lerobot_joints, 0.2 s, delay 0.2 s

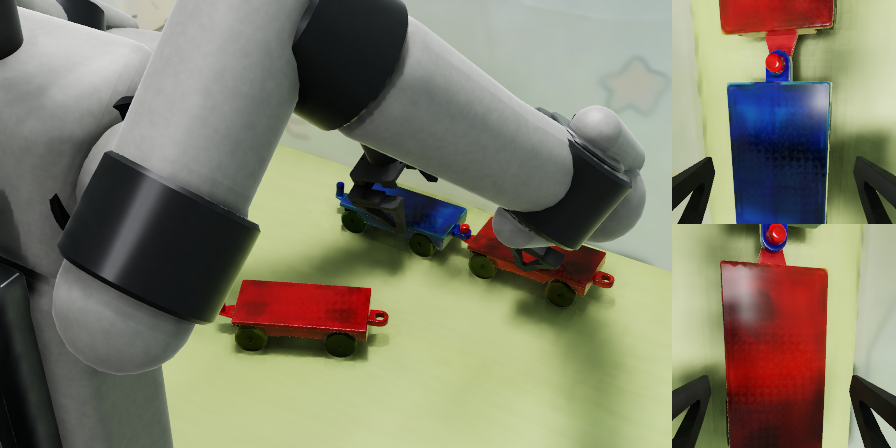R joints -45 28 -51 -58 -11 3 -47, 586 -174 70, 28 31 -91, 95 0 30, 89. L joints -42 8 -54 -62 -19 28 -45, 578 -9 68, 29 -27 -92, -95 -1 -30, 89. Camera -364 -460 792, 69 42 -59, 52 -86 0
{"right_j1.pos": -45.1, "right_j2.pos": 28.1, "right_j3.pos": -50.9, "right_j4.pos": -57.9, "right_j5.pos": -11.3, "right_j6.pos": 2.9, "right_j7.pos": -46.6, "right_grip.pos": 99, "left_j1.pos": -42.1, "left_j2.pos": 7.5, "left_j3.pos": -53.6, "left_j4.pos": -62.1, "left_j5.pos": -19.5, "left_j6.pos": 28.2, "left_j7.pos": -45.3, "left_grip.pos": 99}

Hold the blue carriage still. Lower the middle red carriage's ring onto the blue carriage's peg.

{"right_j1.pos": -47.6, "right_j2.pos": 31.6, "right_j3.pos": -56.4, "right_j4.pos": -68.3, "right_j5.pos": -6.2, "right_j6.pos": 11.3, "right_j7.pos": -45.1, "right_grip.pos": 100, "left_j1.pos": -39.4, "left_j2.pos": 23.6, "left_j3.pos": -61.9, "left_j4.pos": -96.4, "left_j5.pos": -6.0, "left_j6.pos": 54.3, "left_j7.pos": -33.0, "left_grip.pos": 100}
